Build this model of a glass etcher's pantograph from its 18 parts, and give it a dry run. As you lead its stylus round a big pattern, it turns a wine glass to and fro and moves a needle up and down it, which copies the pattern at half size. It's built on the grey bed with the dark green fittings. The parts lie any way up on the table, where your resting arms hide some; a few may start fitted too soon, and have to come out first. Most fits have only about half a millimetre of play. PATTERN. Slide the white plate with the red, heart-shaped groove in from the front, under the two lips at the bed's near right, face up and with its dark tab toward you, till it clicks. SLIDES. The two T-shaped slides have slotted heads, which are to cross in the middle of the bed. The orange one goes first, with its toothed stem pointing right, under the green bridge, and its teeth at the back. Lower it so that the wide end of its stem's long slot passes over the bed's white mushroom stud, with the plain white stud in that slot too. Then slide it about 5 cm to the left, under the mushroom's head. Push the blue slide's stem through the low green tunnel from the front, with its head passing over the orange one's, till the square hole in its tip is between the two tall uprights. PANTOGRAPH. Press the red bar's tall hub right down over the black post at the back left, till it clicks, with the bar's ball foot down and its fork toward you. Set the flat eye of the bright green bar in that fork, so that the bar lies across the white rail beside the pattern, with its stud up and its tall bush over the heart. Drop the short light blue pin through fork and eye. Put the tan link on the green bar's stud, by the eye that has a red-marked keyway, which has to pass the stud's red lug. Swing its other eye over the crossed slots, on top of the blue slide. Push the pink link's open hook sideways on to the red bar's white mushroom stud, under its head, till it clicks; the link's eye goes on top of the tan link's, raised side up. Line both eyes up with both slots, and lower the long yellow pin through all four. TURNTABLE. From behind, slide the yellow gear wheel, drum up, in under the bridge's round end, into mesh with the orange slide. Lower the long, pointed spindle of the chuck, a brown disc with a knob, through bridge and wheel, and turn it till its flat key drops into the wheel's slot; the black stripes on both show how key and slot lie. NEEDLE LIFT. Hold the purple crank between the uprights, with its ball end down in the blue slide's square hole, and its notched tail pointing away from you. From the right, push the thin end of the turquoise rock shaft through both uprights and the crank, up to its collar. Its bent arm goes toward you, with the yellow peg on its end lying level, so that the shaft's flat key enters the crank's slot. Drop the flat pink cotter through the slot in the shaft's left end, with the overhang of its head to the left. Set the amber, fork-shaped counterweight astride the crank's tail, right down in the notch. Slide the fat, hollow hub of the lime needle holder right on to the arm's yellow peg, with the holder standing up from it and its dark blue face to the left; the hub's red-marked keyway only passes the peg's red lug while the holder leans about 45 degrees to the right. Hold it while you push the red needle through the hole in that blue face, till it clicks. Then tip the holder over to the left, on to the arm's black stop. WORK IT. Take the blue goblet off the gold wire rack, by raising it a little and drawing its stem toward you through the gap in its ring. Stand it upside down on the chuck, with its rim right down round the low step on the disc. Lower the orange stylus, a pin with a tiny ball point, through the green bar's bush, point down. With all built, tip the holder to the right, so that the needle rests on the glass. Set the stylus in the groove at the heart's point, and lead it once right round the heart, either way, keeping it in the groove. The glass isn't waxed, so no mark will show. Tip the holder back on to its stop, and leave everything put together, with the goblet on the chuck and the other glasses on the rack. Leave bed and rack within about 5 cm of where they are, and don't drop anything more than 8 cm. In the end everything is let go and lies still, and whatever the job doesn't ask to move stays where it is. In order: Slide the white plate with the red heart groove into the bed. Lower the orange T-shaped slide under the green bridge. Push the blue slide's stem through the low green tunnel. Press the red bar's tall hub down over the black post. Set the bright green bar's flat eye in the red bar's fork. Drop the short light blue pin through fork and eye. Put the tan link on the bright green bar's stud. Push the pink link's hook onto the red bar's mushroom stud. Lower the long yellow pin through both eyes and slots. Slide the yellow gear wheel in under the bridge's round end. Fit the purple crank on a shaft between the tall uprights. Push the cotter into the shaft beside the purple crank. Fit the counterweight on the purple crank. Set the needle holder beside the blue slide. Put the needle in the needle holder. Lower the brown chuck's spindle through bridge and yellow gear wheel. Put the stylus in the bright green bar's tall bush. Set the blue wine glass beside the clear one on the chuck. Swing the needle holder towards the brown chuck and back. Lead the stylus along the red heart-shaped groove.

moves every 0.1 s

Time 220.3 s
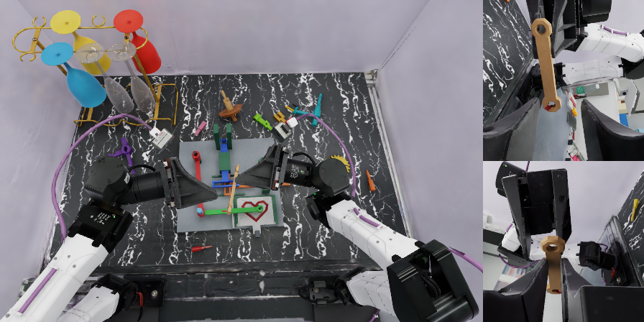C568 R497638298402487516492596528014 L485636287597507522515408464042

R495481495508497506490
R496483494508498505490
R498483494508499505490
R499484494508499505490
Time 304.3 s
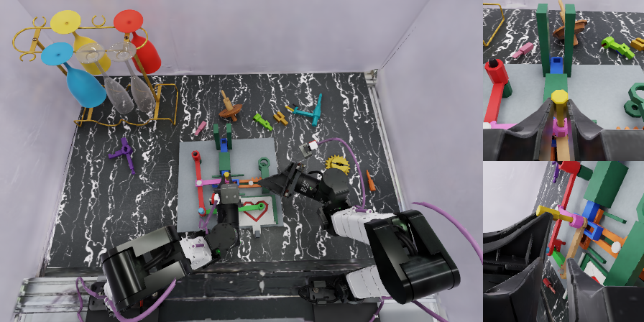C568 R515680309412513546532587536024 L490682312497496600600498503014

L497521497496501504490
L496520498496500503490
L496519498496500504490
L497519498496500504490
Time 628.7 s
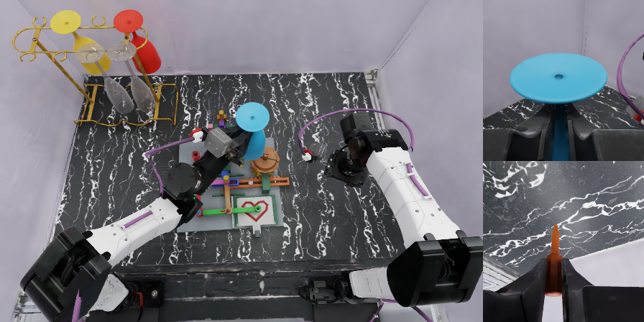C568 R577681306507600504540493591015 L508635327567468567571501429010

R501495488490496493490 L533503494505514498491
R502496489491497494490 L529501493505514497491
R503496491492498495490 L527499494506515497491
R502497492494498496490 L525503494505514498491
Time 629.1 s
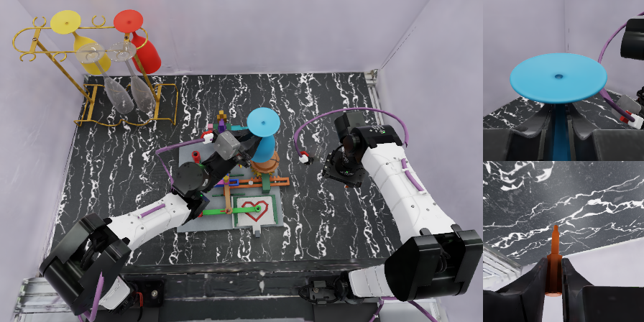C568 R577681305510600500538497592015 L514639326574466558563502422010

R503498492495499496490 L520504496503511499491
R503498492496499496490 L516504499502507499491
R503498493496499496490 L514506502500505500491
R503498493496499497490 L513509504499503501491
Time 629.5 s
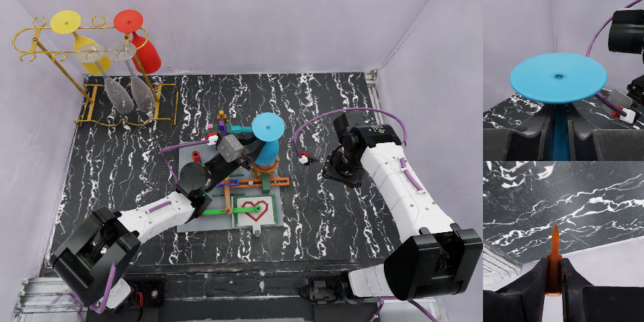C568 R577680304511599498538497593015 L517642325577466554558502419010

R502498494496499497490 L511508505499503501491
R502499496497500498490 L511507505
R501499498 L511507505499502501491
L511507505
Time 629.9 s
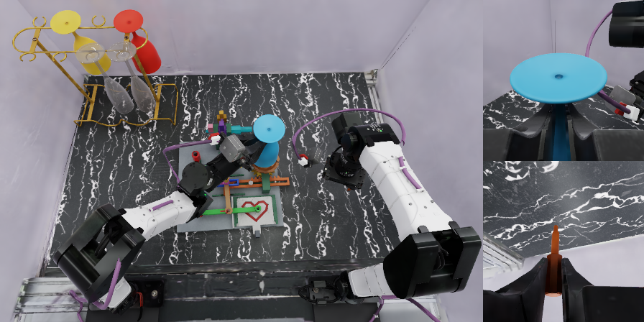C568 R577680303513599495537500593015 L517645325578468554558502418010

L510506505
L510507506499502501491
L510507506
L510505505
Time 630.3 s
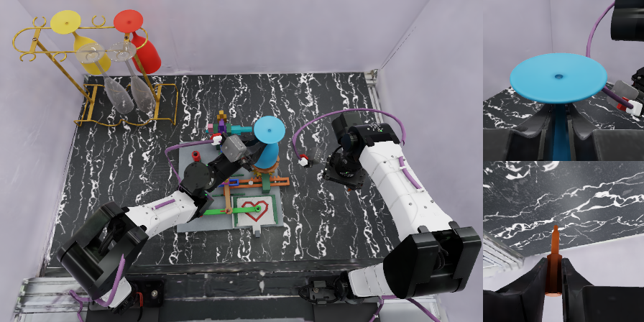C568 R578680303514599495537500593015 L518647326578470555557501418010

L510503504
L509500504
L508498504
L508498504
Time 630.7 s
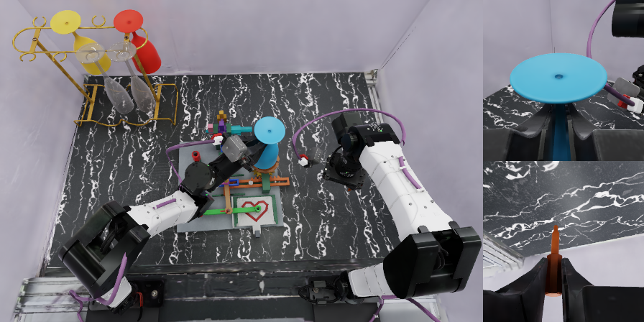C568 R578680303514599495537500593015 L518648326578470555557501418010

L509498503
L507499503
L504500501
L502500500
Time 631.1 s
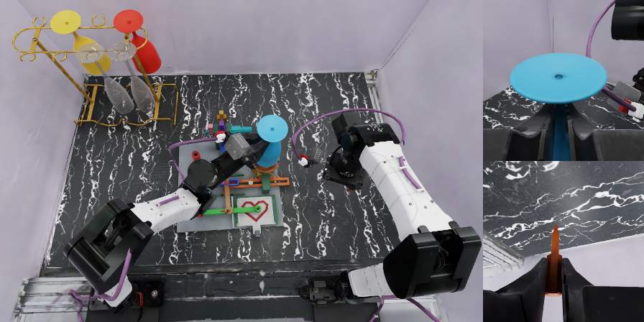C568 R578680303514599495537500593015 L520648327579469553556501417010

hold
hold
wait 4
L500502500
L500504499
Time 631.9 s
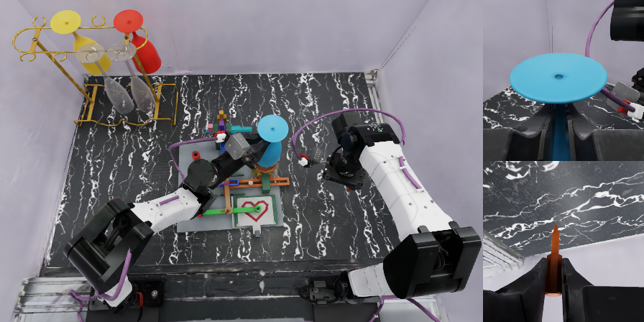C568 R578680303514599495537500593015 L520648327579469553556501417010

L500506499
L500506499
L499507499
L499507498
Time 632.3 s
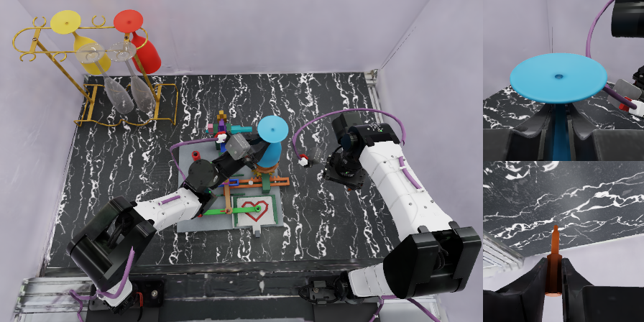C568 R578680303514599495537499593015 L520649327579470553556501417010

L499508498
L499509498
L499511498
L498512498
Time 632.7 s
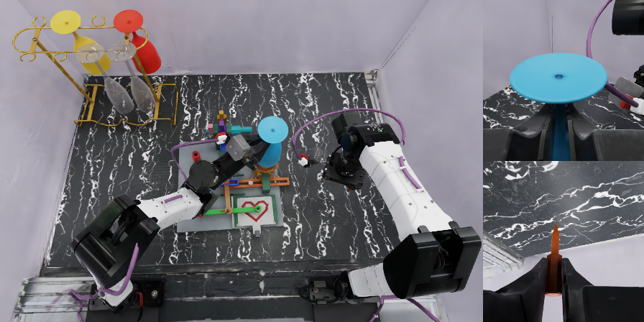C568 R578680303514599495537499593015 L520650328579469553556502417010

L498512497
L498513497
L498515497499500502491
L498516497
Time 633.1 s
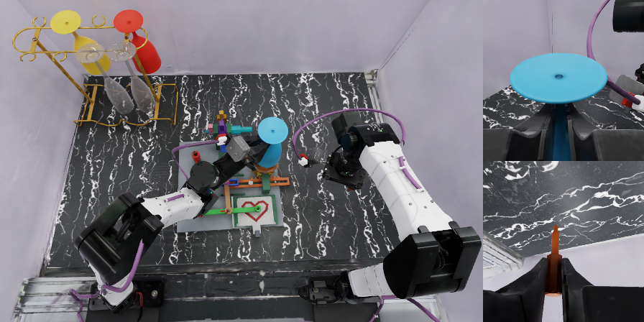C568 R578680303514599495537499593015 L521652328579468553556502417010

L498516497498500503491
L497514496498500502491
L497513496
L497512496
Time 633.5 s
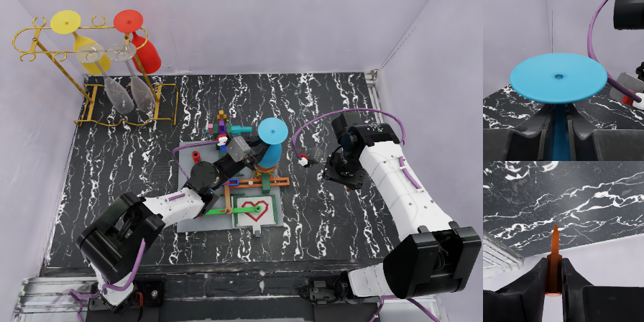C568 R578680303514599495537499593015 L521652328579468553556502417010

L497513496498500502491
L497513496498500503491
L497512496498500502491
L498512496498500502491
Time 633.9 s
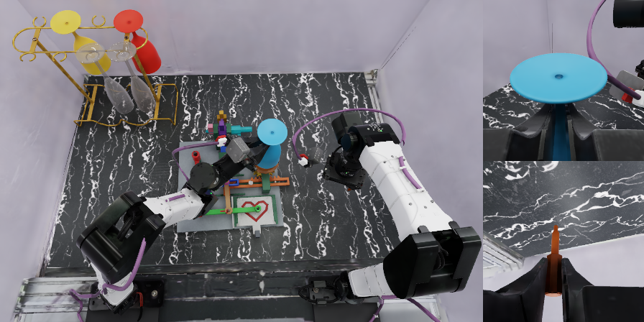C568 R578680303514599495537499593015 L520653328579468553556502417010

L498510498
L499510499498500503491
L500510500498500503491
L501510500497500503491
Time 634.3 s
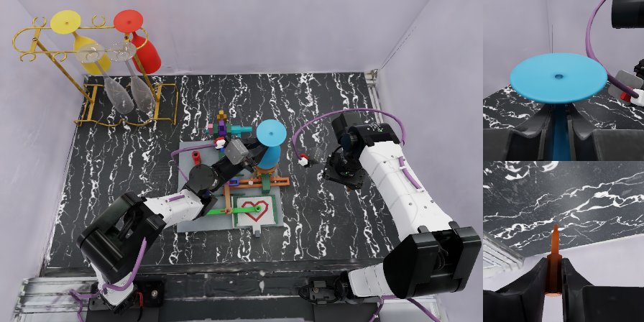C568 R578680303514599495537499593015 L520653327579467552556502417010

L501510500497500503491
L501509500497500503491
L501509500497500503491
L501509500497500503491
L501509500497500503491
L501509500497500503491
L501508500498500503491
L501507501
L501507501
L501507501
L501507501
L501506501
L501506500
L501506501
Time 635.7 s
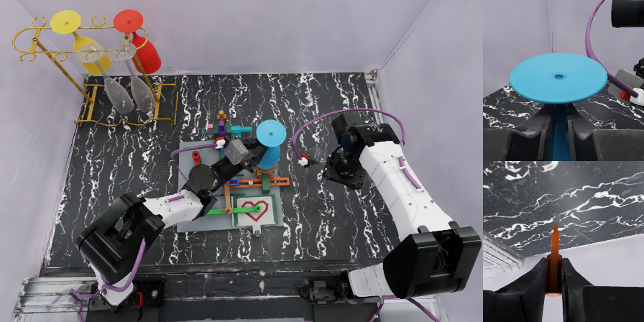C568 R578680303514599495537499593015 L520653327579468553556502417010

L501506501
L501506501
L500496500
L500495500
L500495500
L500495500
L500496501
L500497501
L500497501
L500497501
L500497501
L500497501
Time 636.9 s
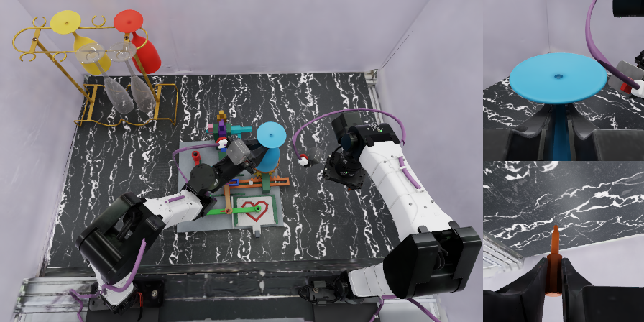C568 R578680303514599495537499593015 L520656327580471553556501417010

L500497501501500499519
L500497501501500499519
L495497497500500499517
L490486493503500496500
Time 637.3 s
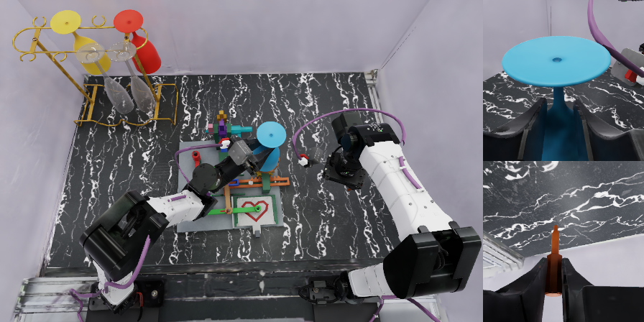C568 R578680303514599495537499593015 L520660327581475554556501417028

L489482492503500495500
L487483491503500496500
L487483491502500496500
L486483491502500496500
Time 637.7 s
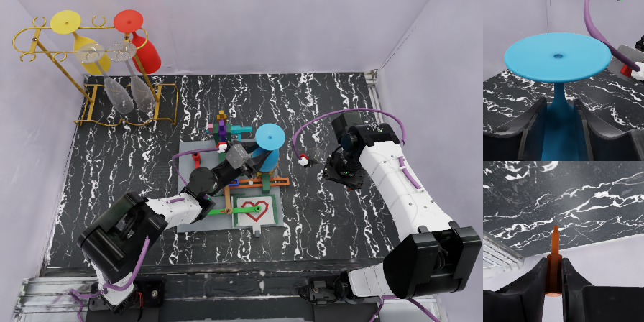C568 R578680303514599495537499593015 L519660325581474553556502417028

L486482491502500496500
L486482491502500496500
L485482492501500496500
L487482493502500495500
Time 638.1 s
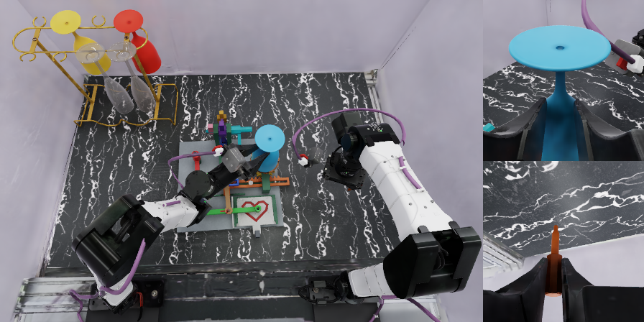C568 R578680303514599495537499593015 L516661323581476554556502417028

L490481495502500495500
L493476497503500494500
L494471498504500493500
L494471498504500493500
L494471498504500493500
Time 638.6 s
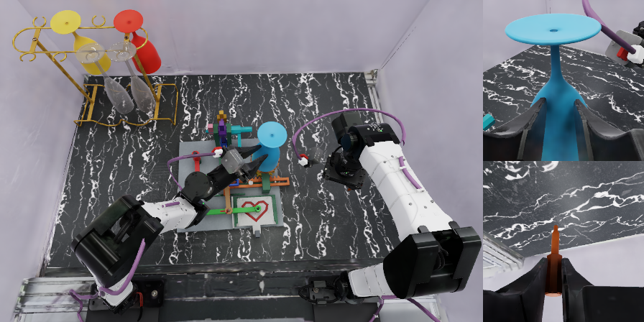C568 R578680303514599495537499593015 L516663323581478554556502417028

L494472498504500493500
L495474498504500493500
L496481498503500495500
L498489499502501496500
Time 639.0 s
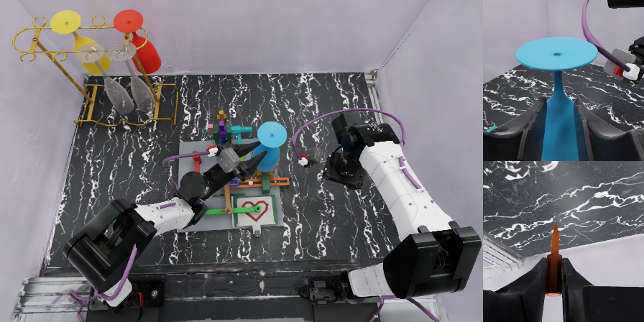C568 R578680303514599495537499593015 L514657322580473553556502417028

L499496499
hold
hold
L501502500
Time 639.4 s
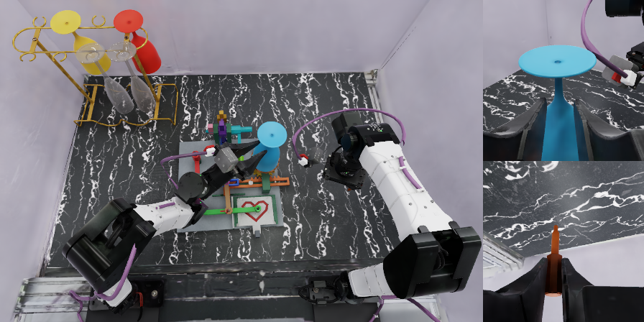C568 R578680303514599495537499593015 L514655322580470552555501417028

L501504500
L501504501
L501505501
L501504501
L501504501
L501504501
R499498500500497500490 L493505495
R497495499501494500490 L484505490
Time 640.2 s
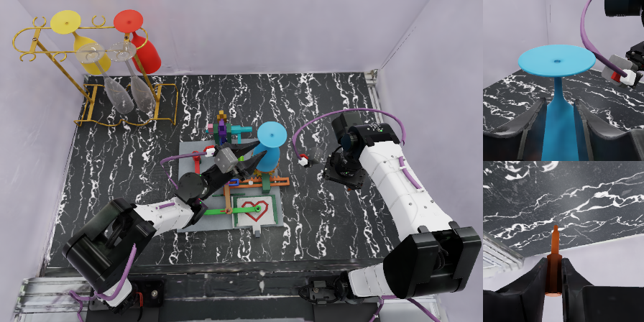C568 R578680303514599495537499593015 L513656321580471553555501417028

R494489499501489500490 L479506487499500502500
R490483498501483501490 L477496488501501502500
R483476495501477501490 L480486494502504505500
R479471493501473501490 L483487498502508509500
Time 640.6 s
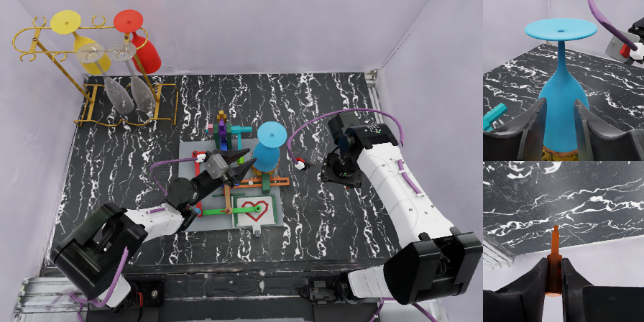C568 R574677303514599498525498597015 L507659319582475552554501416028

R471471490501471500490 L483497502499511516500
R465474488500470500490 L484510503496514522500
R461480486500471499490 L487516502495515525500
R459484485499473499490 L490513501495515524500
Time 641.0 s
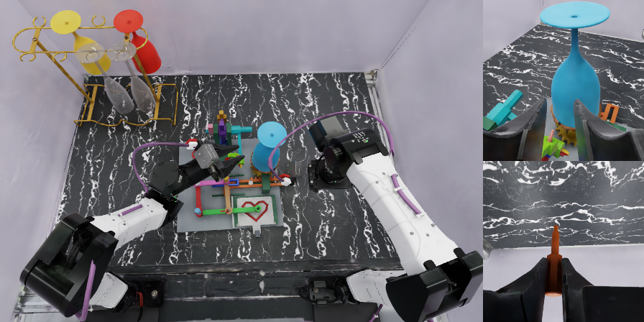C568 R562670300512599504496496600015 L499660321589492545546506411028

R465487486499479499490 L493509499497514521500
R465489487500481500490 L493509498497513519500
R464491488501482500490 L491509499497513519500
R461493487501482500490 L490507500497513518500
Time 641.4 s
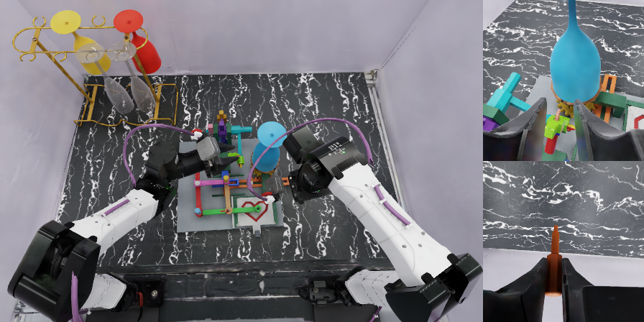C568 R550668297511599506476496597015 L496664322593510535535508407028

R458494487501481500490 L488504501498512518500
R458496488501482500490 L488502499498512517500
R459499489500483499490 L488503497498512517500
R458505489500483498490 L488502496497512516500
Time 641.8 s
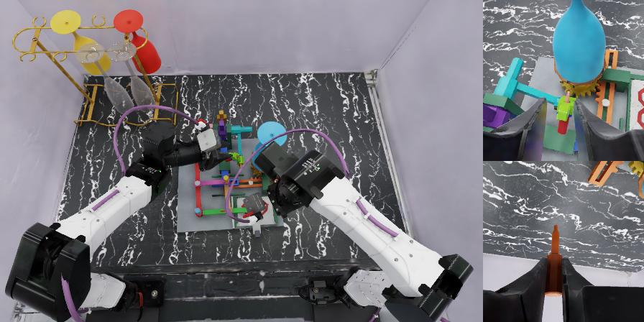C568 R536666293508599510457494590015 L493666324593525527525510404028

R458509490500482498490 L488504495497512515500
R464509492500484498490 L489507494496511514500
R463511494502482499490 L490511494495511513500
R461513497503479500490 L490514494494510513500
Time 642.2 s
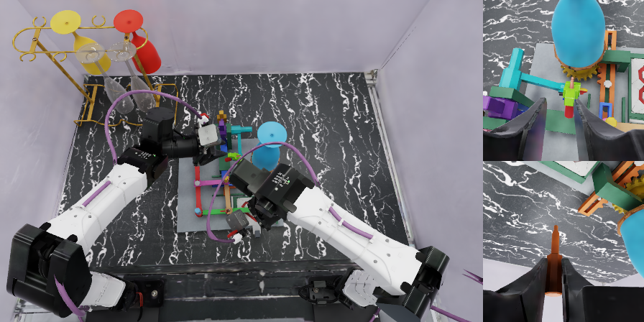C568 R525669288508599510442496582015 L489666325591536520517511402028

R470511499503482500490 L493510493495509510500
R474514500502480500490 L494506493496508508500
R479518501502480499490 L495503493497507506500
R481522500502478499490 L497501495498506504500
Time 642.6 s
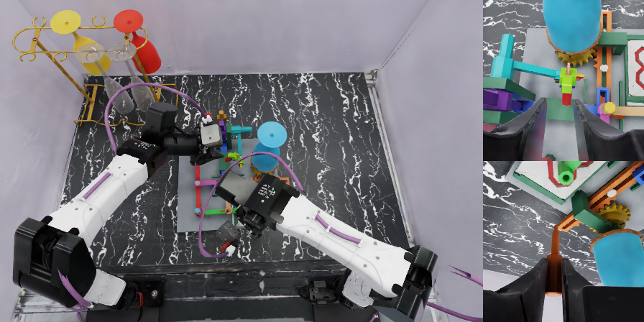C568 R517672287503599513429493570015 L487669325589544514512509401028

R483525498502477498490 L498499496498505502500
R487523500502479498490 L499498496499504501500
R490520502502481498490 L500496497499504500500
R492516502502485499490 L501494497500503500500
